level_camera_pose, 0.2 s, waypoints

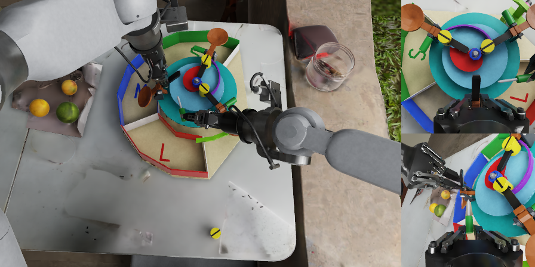R -37 748 341, -75 56 36, 65 73 22, 13. L -88 747 434, 13 99 2, 16 0 -99, 14. Camera 896, 0 93 37, 100 0 0
R491687335425556536565573522013 L478687358513599502516500401014

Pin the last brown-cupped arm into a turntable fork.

R478690338419542541549587509000 L478687358512599502516500401000
